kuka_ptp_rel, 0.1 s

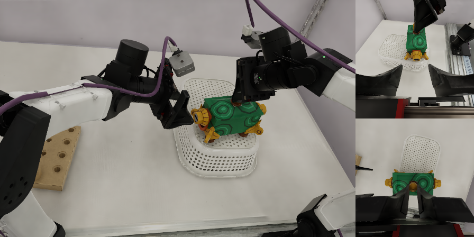R joints 32 74 72 -45 14 15, 301 -150 229, 69 15 -71, 21 -98 -1, 22. L joints -34 82 54 6 42 15, 276 -9 209, 19 -94 -27, -98 -20 1, 79. Camera -249 190 731, 66 -24 -71, -15 -97 19

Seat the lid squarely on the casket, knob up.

R: GRIP(54.5)
L: GRIP(79.4)
